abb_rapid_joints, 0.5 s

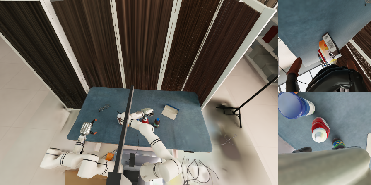R joints 118 -108 30 -33 59 99 -101, 450 -115 197, -8 -9 -99, 77 -64 -1, 60, tips -4 94 125, -14 141 139, -22 88 97, -31 92 71, -55 89 70. L joints -6 -66 -3 -92 88 84 7, 340 373 167, 41 -71 -57, 88 15 46, 100, tips 28 65 139, 35 157 145, 43 80 90, 57 86 78, 70 89 63. Camera -99 -56 1264, 62 3 -78, 6 -100 0
T_ROB_R: MoveAbsJ [117.6,-108.2,30.5,-32.9,59.5,98.9,-100.6], vmax, fine, tool0;
T_ROB_R: g_MoveTo 60.5;
T_ROB_R: Set_thumb [-4.3,93.6,124.7];
T_ROB_R: Set_index [-13.6,141.5,139.0];
T_ROB_R: Set_middle [-22.3,88.1,97.4];
T_ROB_R: Set_ring [-30.7,91.9,71.3];
T_ROB_R: Set_little [-54.6,88.7,70.4];
T_ROB_L: MoveAbsJ [-6.3,-66.3,-2.7,-92.2,88.2,84.5,7.3], vmax, fine, tool0;
T_ROB_L: g_MoveTo 99.9;
T_ROB_L: Set_thumb [28.1,65.3,139.3];
T_ROB_L: Set_index [35.5,157.1,144.8];
T_ROB_L: Set_middle [43.2,80.2,89.8];
T_ROB_L: Set_ring [57.4,85.6,78.3];
T_ROB_L: Set_little [69.5,89.1,62.7];

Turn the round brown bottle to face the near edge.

T_ROB_R: MoveAbsJ [105.0,-102.7,26.0,-44.4,55.6,98.8,-105.2], vmax, fine, tool0;
T_ROB_R: g_MoveTo 66.4;
T_ROB_R: Set_thumb [-4.2,93.7,124.6];
T_ROB_R: Set_index [-13.6,141.3,139.0];
T_ROB_L: g_MoveTo 100.0;
T_ROB_L: Set_index [35.5,157.2,144.8];
